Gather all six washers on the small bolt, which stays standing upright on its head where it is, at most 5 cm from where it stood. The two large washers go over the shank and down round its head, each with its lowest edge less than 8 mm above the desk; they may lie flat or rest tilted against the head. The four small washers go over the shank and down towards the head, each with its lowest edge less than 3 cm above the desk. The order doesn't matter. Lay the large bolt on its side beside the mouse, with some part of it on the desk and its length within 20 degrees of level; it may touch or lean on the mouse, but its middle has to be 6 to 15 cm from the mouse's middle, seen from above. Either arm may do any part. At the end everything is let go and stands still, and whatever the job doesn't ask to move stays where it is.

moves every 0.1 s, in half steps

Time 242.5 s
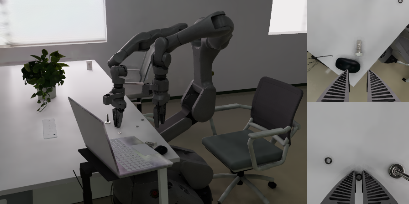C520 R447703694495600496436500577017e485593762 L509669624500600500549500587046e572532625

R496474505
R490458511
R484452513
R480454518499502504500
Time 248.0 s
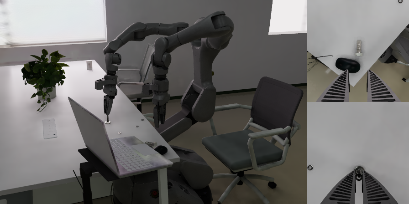C520 R429688710486599490443500582017e477581783 L509669624500600500549500587046e572532625

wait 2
R497498501
R499496502
R500494500
R500494500
hold
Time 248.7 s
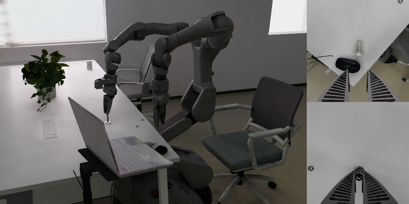C520 R429687710486598490443500582017e477580783 L509669624500600500549500587046e572532625

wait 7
R500502500
hold
R500504500
R500504500
R500506500
R502506501
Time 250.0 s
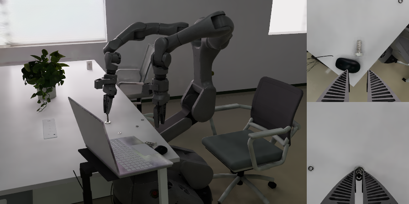C520 R429687710486599490443500582017e477580783 L509669624500600500549500587046e572532625

R501508503
R499508502
R497508501
R497508501
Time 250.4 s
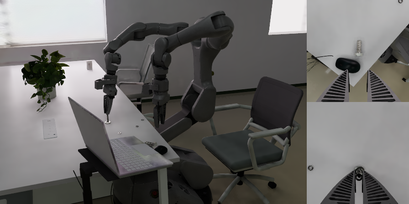C520 R429688710486599490443500582017e477580783 L509669624500600500549500587046e572532625

R497508501
R497510501
R497514501
R500500500
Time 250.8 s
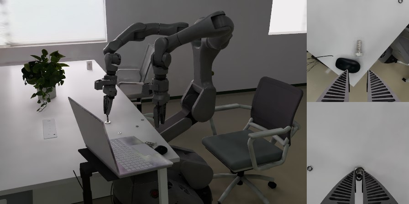C520 R429688710486599490443500582017e477581783 L509669624500600500549500587046e572532625

R500500500
hold
hold
hold
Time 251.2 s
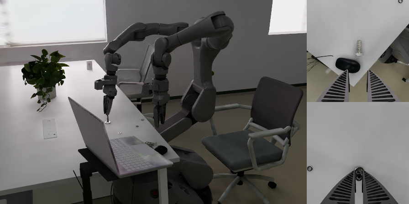C520 R429688710486599490443500582017e477581783 L509669624500600500549500587046e572532625

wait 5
R499492502
R499480502
R506476507
R515480512
R517490513
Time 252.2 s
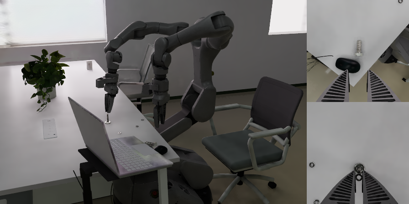C520 R431686711486599491442500582017e477579786 L509669624500600500549500587046e572532625

R514496514
R508500507
R499502502
hold
